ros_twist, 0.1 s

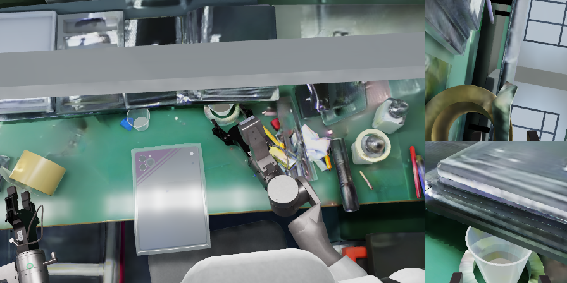R 448 -84 38, 90 29 -34, 31 -95 1, 70. L 341 422 98, 98 13 -15, 13 17 98, 43. Camera 105 28 1089, 26 -5 -96, -20 -98 0

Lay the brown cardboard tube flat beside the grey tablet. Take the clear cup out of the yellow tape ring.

right_twist: {linear: {x: 0.078, y: 0.026, z: -0.015}, angular: {x: -0.03, y: -0.01, z: 0.01}}
right_gripper: {position: 0.070}
left_twist: {linear: {x: 0.079, y: -0.004, z: -0.009}, angular: {x: 0.00, y: 0.00, z: 0.00}}
left_gripper: {position: 0.042}
